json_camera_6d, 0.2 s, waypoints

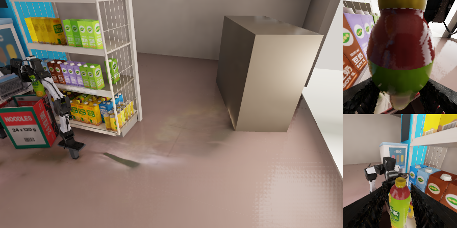R -1038 -352 1496, -71 -40 58, 71 -37 60, 49. L -1076 -276 1590, 90 39 -17, -36 48 -80, 68. Camera 1074, 0 -85 -53
{"right": {"position": [-1.038, -0.352, 1.496], "rotation": [0.024, -0.835, -0.550, 0.709, -0.374, 0.598], "gripper": 0.049}, "left": {"position": [-1.076, -0.276, 1.590], "rotation": [0.236, -0.785, -0.573, -0.357, 0.478, -0.802], "gripper": 0.068}}

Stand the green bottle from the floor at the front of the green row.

{"right": {"position": [-1.039, -0.353, 1.498], "rotation": [0.024, -0.833, -0.553, 0.711, -0.374, 0.595], "gripper": 0.049}, "left": {"position": [-1.077, -0.279, 1.590], "rotation": [0.227, -0.788, -0.572, -0.353, 0.480, -0.803], "gripper": 0.027}}
